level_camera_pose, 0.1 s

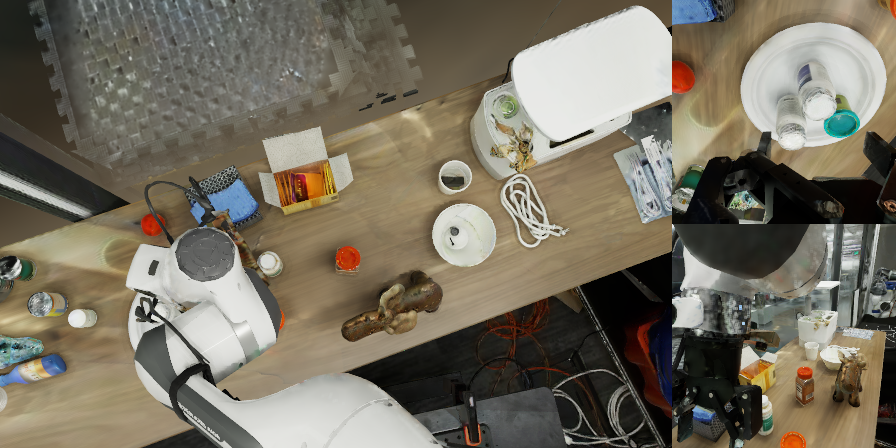R -255 997 18, -31 94 -16, 52 2 -86, 81. Camera 1138, 0 99 16, 100 0 0
R436749254469594484552502414081

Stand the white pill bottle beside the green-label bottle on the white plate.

R437746254470594483550500413081
